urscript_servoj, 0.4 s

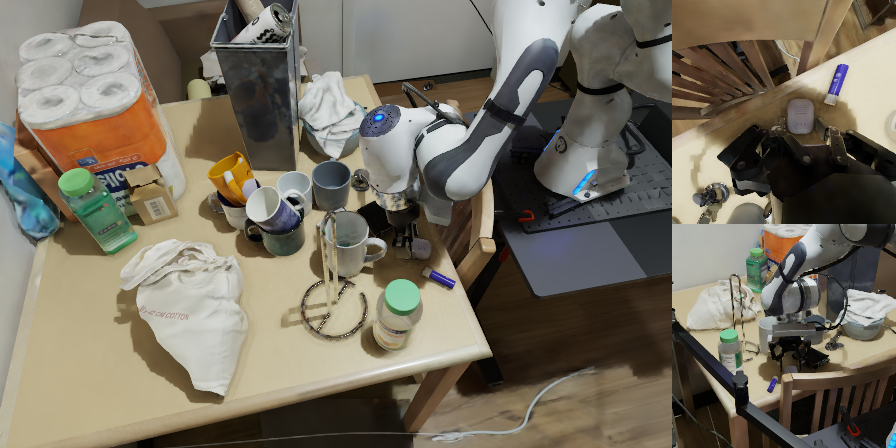R joints 25 21 -10 -132 19 138 24, 441 142 19, -25 10 -96, 42 91 -2, 59. Camera 692 619 802, -11 -58 -81, -98 19 -1
servoj([0.4281, 0.3580, -0.1711, -2.3064, 0.3252, 2.4106, 0.4139])
rq_move(83)

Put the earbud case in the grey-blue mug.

servoj([0.4236, 0.3600, -0.1657, -2.3133, 0.3340, 2.4320, 0.3916])
rq_move(238)
